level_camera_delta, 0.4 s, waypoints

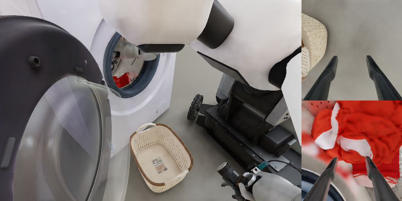R -226 372 664, -21 98 6, -34 -13 93, 41. L 267 543 195, -10 95 29, 69 28 -67, 41. Camera 738, 0 62 78, 100 0 0

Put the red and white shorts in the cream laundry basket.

R496506513509481498501 L500500500500500500501
